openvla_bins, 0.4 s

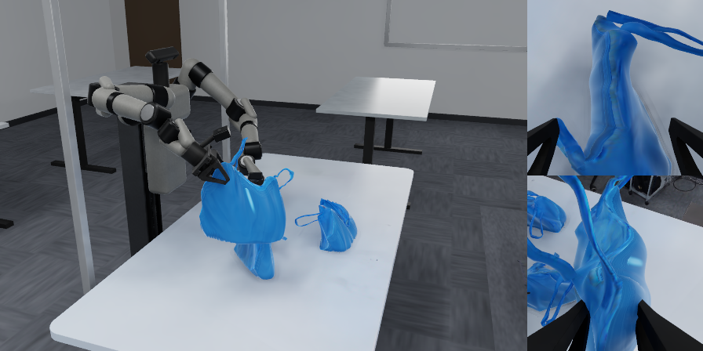R -99 8 1337, 74 59 31, 9 38 -92, 34. L -19 124 1608, 5 86 -51, -100 5 -1, 89. Camera 820, 0 -94 -34

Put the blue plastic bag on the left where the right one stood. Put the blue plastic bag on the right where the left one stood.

147 106 150 128 120 124 78 136 108 152 133 138 123 255
